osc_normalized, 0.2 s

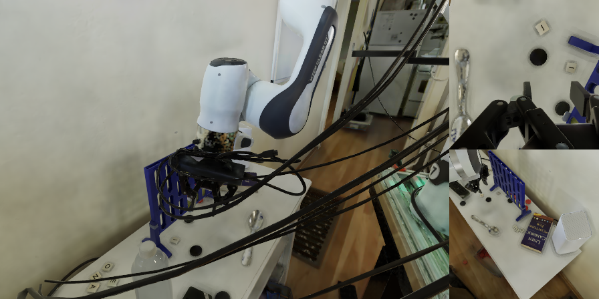R 532 161 135, 14 7 -99, 97 19 15, 49. Camera 326 569 503, 32 -85 -42, -93 -36 1

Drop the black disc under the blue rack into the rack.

[-0.014, 0.006, -0.140, 0.317, 0.057, -0.143, -0.11]
